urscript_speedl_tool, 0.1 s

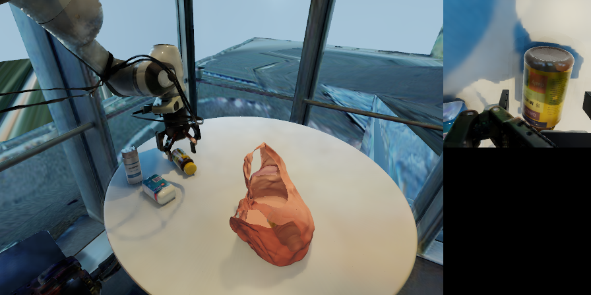R -123 483 708, 11 98 -16, 83 0 56, 81. Camera 525, 1 53 85, 100 -1 0

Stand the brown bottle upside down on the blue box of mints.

speedl(in_tool([-0.001, 0.004, 0.036, 0.00, 0.00, 0.00]), a=5)
rq_move(21)
